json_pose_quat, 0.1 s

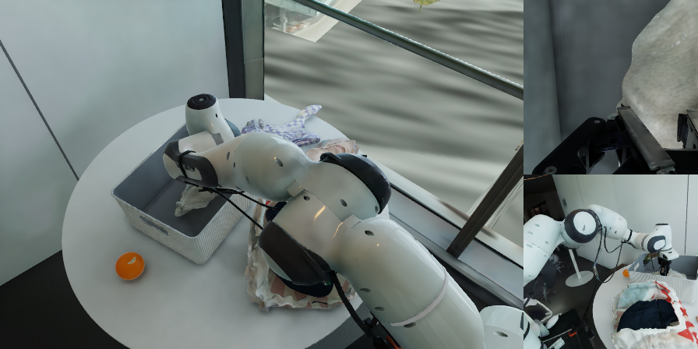R 755 93 71, 4 -1 -100, 88 47 4, 40. Camera 60 336 969, 56 -33 -76, -51 -86 0
{"arm": {"position": [0.755, 0.093, 0.071], "rotation": [0.020, 0.516, 0.856, 0.009], "gripper": 0.040}}

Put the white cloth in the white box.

{"arm": {"position": [0.757, 0.099, 0.050], "rotation": [0.013, 0.523, 0.852, 0.024], "gripper": 0.008}}
